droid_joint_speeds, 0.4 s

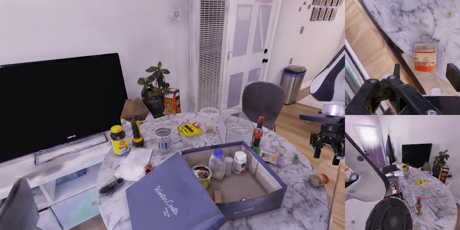R joints -28 2 -19 -160 18 139 64, 200 -182 114, -13 39 -91, 77 -54 -34, 67. Camera 249 586 600, 65 -61 -45, -70 -71 -5

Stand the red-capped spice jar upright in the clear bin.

[0.00, 0.08, 0.02, 0.00, 0.10, 0.07, -0.06, 0.24]
